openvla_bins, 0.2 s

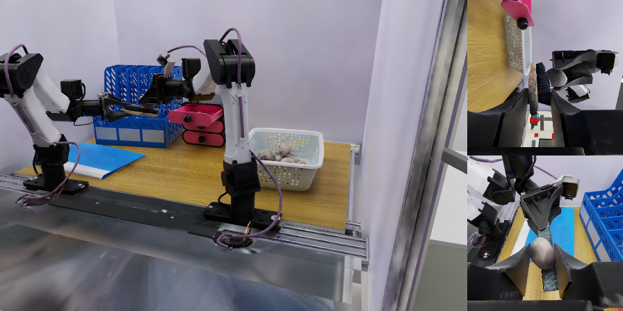R -301 -193 1174, -98 -6 21, 22 -29 93, 34. L -367 -163 1202, 95 -8 29, 2 -94 -35, 32. Camera 493, 0 -93 -36

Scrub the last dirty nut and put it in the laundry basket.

116 126 128 130 122 128 0 128 128 128 128 128 128 0
